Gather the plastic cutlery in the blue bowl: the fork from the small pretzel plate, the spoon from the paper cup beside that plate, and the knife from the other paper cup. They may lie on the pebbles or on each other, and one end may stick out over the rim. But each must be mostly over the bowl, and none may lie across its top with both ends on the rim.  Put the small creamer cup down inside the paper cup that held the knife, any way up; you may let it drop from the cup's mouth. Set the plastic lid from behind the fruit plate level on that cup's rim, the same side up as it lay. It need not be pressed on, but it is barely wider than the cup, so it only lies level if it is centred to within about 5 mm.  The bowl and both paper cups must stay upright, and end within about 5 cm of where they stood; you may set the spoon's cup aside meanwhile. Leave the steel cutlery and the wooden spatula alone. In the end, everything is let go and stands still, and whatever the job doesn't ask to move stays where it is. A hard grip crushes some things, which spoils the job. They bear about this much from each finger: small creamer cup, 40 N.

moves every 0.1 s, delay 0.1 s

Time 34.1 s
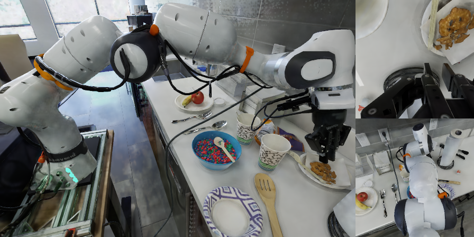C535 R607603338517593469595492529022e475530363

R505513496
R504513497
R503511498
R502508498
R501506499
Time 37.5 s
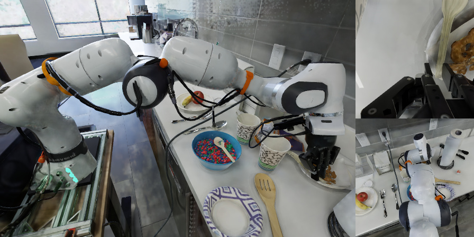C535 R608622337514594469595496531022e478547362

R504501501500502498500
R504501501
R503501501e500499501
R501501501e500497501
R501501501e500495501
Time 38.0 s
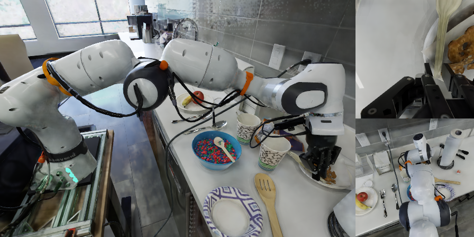C535 R609622338515594469595494530022e478548362

hold
Re499494500
Re499493500
Re499493500
Re499493500
R500500500500499500478e499493501
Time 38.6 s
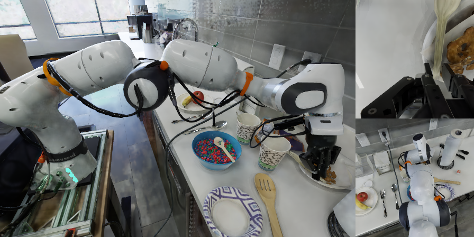C535 R609622338515594469595494529022e478548362

R500500500500499500478e499493501
R499500500500499500481
R499500500500499500491
R498501500500499501491
R497501500500500501491
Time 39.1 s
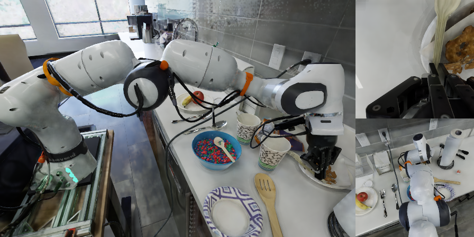C535 R610622338516594469595493530009e478548362

R497500500
R497500500
R497500500
R497499500
R498499500
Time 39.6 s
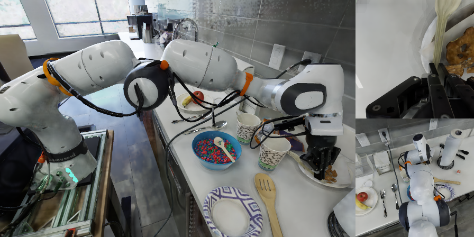C535 R609623338516594469595493530009e478548363

R498499500
hold
hold
hold
hold
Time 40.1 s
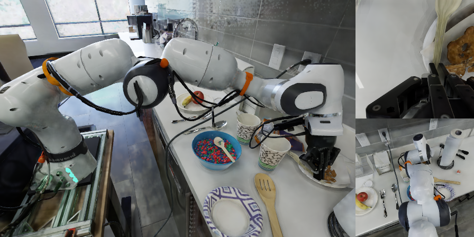C535 R609622338515594469595494530009e478547363

hold
R501486500
R501473500
R501451500
R499434500
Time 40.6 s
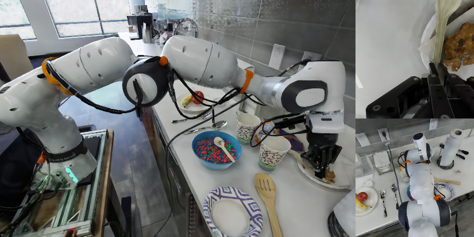C535 R609619338517594469595493530009e478545363

R495423501
R493419502e495474501
R485438504
R482462503
R470478505499502503491
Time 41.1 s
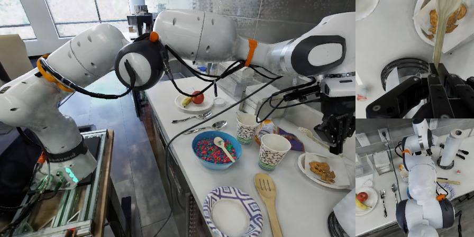C535 R608593338517593469595492530009e476534363

R462484506499502503491
R453490507499503503491
R446493508499504502491
R441496508499504502491
R451498507498503502491
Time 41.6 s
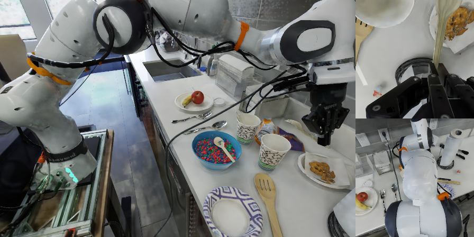C535 R597588340514594469596495529009e468514367

R451499508498503501491
R452499508498503500491
R450499508498504500491
R460497507498503500491
R460495507497503499491
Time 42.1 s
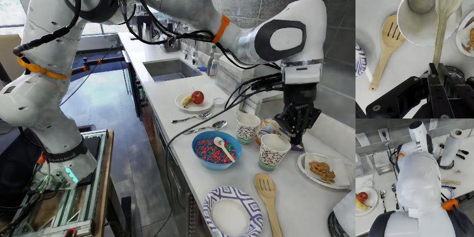C535 R580589343510595470597498525009e456499369

R460494508497502499491
R456495508497503499491
R466494507497502499491
R465493507497502498491
R464493507497502498491
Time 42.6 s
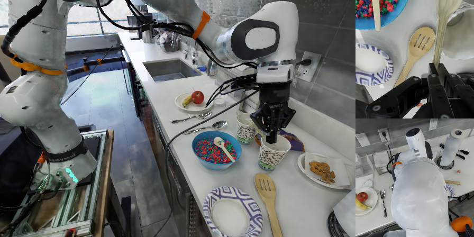C535 R564590346507595469598500522009e446489369

R460494508497503498491
R470493507497502498491
R470496507497502498491
R469499507497502498491
R465503507497502498491
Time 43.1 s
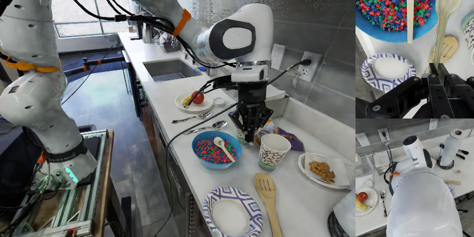C535 R549592348504595468598502519009e436483368

R475501505497501497491
R479508505497501497491
R482515504498500496491
R483522504497500496491
R490517502497500496491
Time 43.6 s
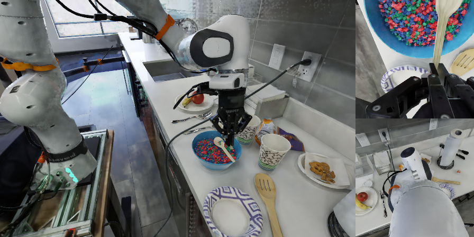C535 R536598351503595468598503518009e429479367

R495516502497500496491
R501513502498500496491
R505512501497500496491
R507510500497500497491
R511506500497500497491
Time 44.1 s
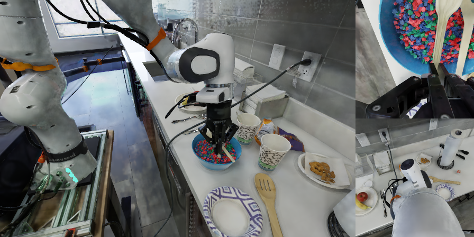C535 R529608352503595468598503517009e428479367

R514505499497500497491
R517505499497499496491
R518506498497499497491
R519507498496499497491
R519507498496500497491
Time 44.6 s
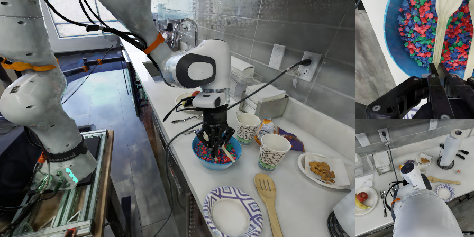C535 R527611352503595469598503518009e429479367

R519507498496500497491
R519506498497500497491
R519504498497500497491
R520501498497500497491
R520499498496500497491
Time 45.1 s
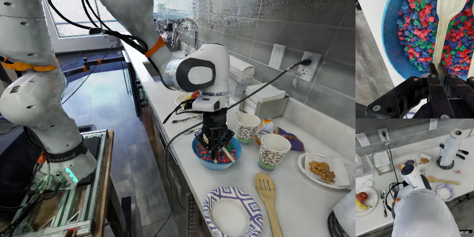C535 R527614352503595469598503518009e431480368

R520498498496500497491
R520498498496500497491
R518499498497500498491
R515499499
R510499499
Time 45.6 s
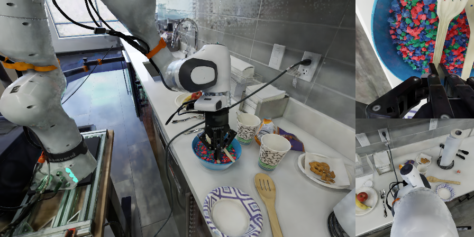C535 R530614352505594467598501517009e432481368

R505499499
hold
R497498499
R496498500
R496498500
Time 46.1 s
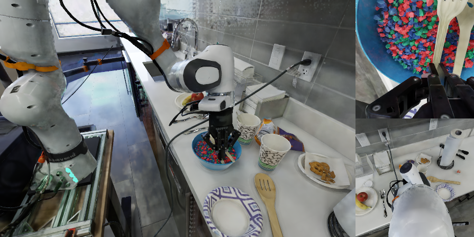C535 R533614351506594466598500518009e434482369

R496498500
R496498500
R496498500
R497498501
R497498501
R498498501
R498498501
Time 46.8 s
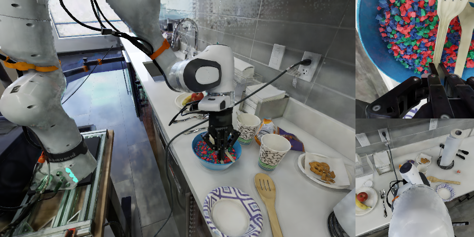C535 R532614351505594466598501517009e434482369

R498499500
R498500501
R498501501
R498501500
hold
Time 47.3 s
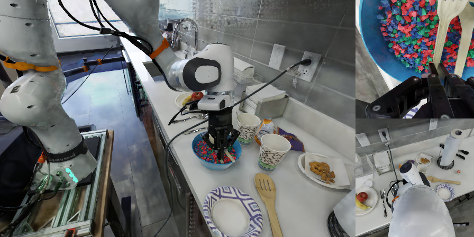C535 R532613351505594466598501517009e433481369

hold
hold
hold
hold
R501500500500499499517
R501500500500499499517
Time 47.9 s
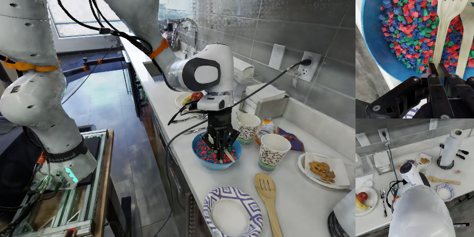C535 R532613351505594466598501517009e433481369

R501500500500499499517
R501500500500500499508
R503484503504494502500
R505468506508488505500
R506453509511484508500
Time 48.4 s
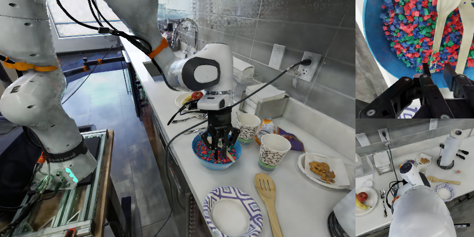C535 R532612352506594467598501521026e432481368

R507444509513482509500
R510445513513482510500
R512451518513481511500
R516463524513481511500
R520473528514480512500
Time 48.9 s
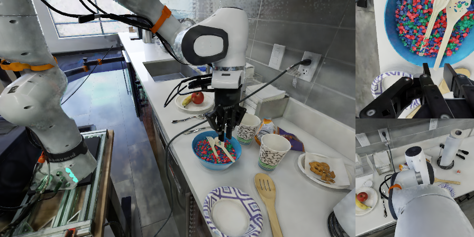C535 R534593356502598482590506543026e425478365

R525483532514480512500
R530491534513480512500
R536498537513481512500
R539504540513481512500
R542506541514481512500
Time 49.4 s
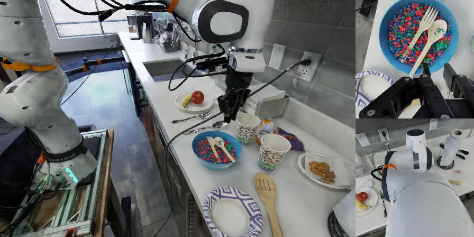C535 R540584367493600496575508566026e430480367

R543506542514480512500
R535507530510486510500
R534506528510487509500
R531506526510488509500
R529505527510489508500
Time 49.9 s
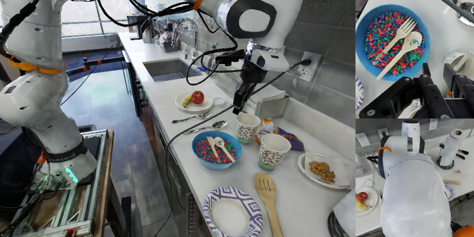C535 R549584380482598505559506581026e444488370

R525505520508492506500
R523506518507493506500
R520506516507494506500
R519505516507494505500
R518505515507495505500
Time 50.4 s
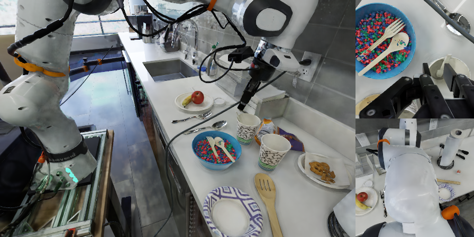C535 R554584386476597509549504587026e453495371

R517506514506496504500
R515506513506496504500
R515506512506497504500
R514506512506497504500
R513506510506498504500
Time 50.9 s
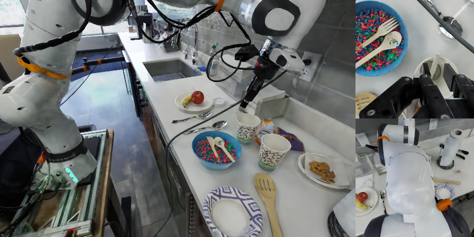C535 R557584390472595511544503590026e458500371

R511507508505499503500
R509507506504499503500
R507506505504500502500
R506506505504500502500
R505506504504500502500
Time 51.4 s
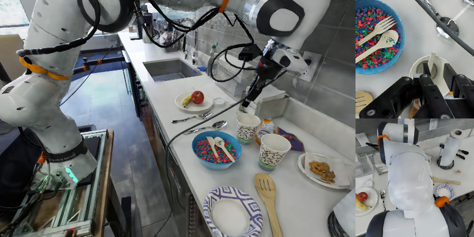C535 R559584391471595512542502591026e460504371

R506505503503500502500
R506503502
R505500502
R503498502
R501497501
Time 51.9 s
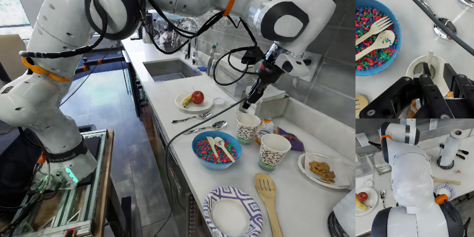C535 R560586392468594515542500591026e463507371

R499497500
R498498500
R498500499
R498500499
R498500499
R498500499
R498500499
R498500499
R498500499
R498500499
R493510501
R489518502
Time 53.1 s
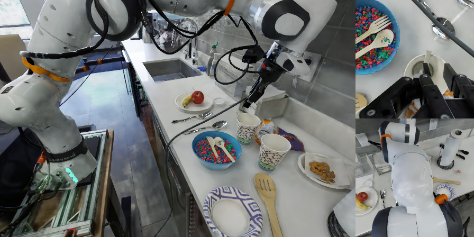C535 R561586392469594515542500591026e463507371

R488523503
R489523504499499498500
R490518505
R492511504
R493507503
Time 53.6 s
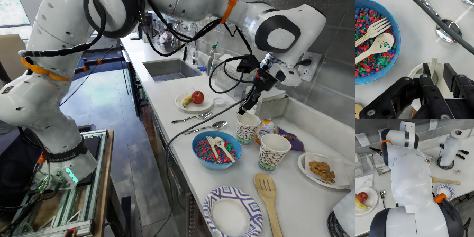C535 R557594393467593514542501591026e462506371

R495506502
R496507501
R497508502
R497509502
R498508502
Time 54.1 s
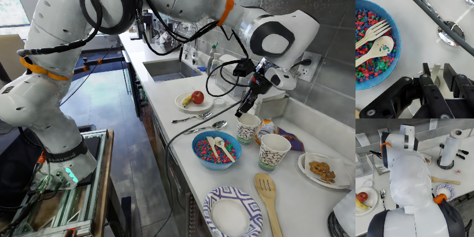C535 R555597393467593514542501591026e461504371

R499505502
R500502502
R501499502
R501498502
R500498502
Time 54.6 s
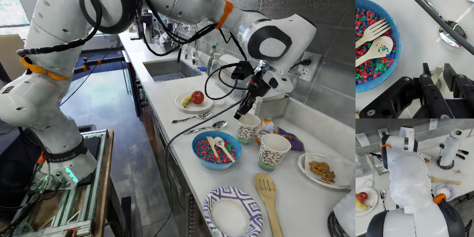C535 R555599393468594514542501591026e460504372

hold
hold
R500501498
R501502498
R501502498
